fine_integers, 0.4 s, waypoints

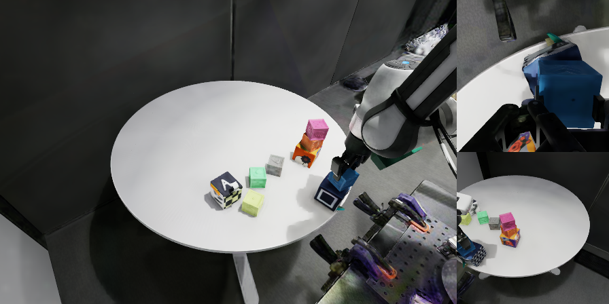R 358 -75 130, 0 -1 -100, 20 98 -1, 48. Camera 218 488 676, 55 -45 -70, -62 -78 1
35839,-7485,13023,3224,31232,-112,4822

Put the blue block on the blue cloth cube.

36194,-7504,12786,3391,31268,-62,747
